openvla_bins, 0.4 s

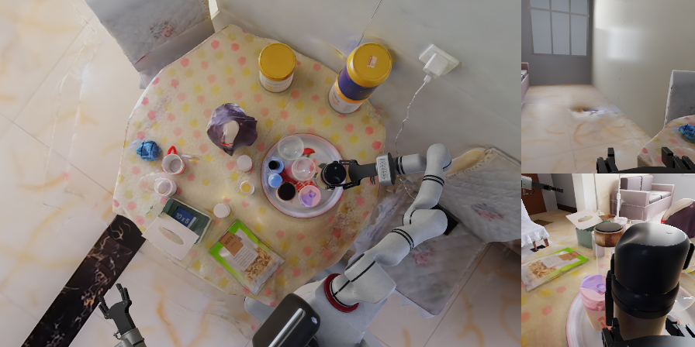R 270 6 1390, -83 15 54, -12 -99 9, 63. L -480 387 1297, -54 -77 35, 82 -58 -1, 63. Camera 1534, -1 -8 -100

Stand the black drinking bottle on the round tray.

145 122 118 130 133 131 255 128 128 128 128 128 128 255
